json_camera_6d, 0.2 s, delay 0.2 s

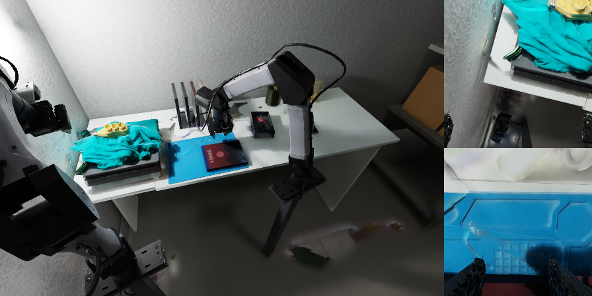R -12 -58 930, -4 50 87, 97 -19 15, 47. L -434 -33 528, -23 31 92, 88 -34 34, 94. Camera 669, 0 -70 -72
{"right": {"position": [-0.012, -0.058, 0.930], "rotation": [-0.237, -0.847, 0.476, 0.971, -0.186, 0.151], "gripper": 0.047}, "left": {"position": [-0.434, -0.033, 0.528], "rotation": [-0.417, -0.887, 0.197, 0.878, -0.338, 0.338], "gripper": 0.094}}

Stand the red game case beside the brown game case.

{"right": {"position": [-0.015, -0.046, 0.943], "rotation": [-0.242, -0.836, 0.492, 0.969, -0.181, 0.169], "gripper": 0.048}, "left": {"position": [-0.434, -0.033, 0.528], "rotation": [-0.417, -0.888, 0.196, 0.879, -0.338, 0.338], "gripper": 0.094}}
